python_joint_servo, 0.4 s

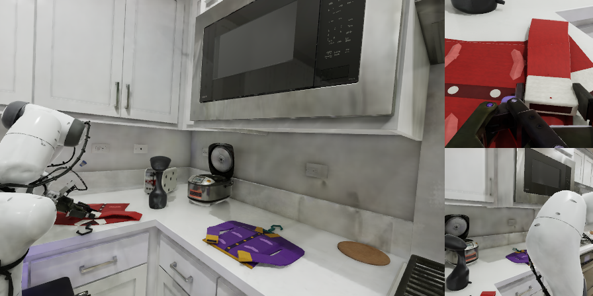R joints 52 36 28 -112 -78 91 -34, 332 477 26, 85 -36 -39, -39 -92 0, 53. Camera 29 -705 440, 70 71 -4, 71 -70 7
arm.servo_j([0.916, 0.622, 0.497, -1.957, -1.366, 1.592, -0.601])
arm.gripper.move(0.053)

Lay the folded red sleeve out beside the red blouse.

arm.servo_j([0.902, 0.610, 0.509, -1.963, -1.358, 1.598, -0.608])
arm.gripper.move(0.014)
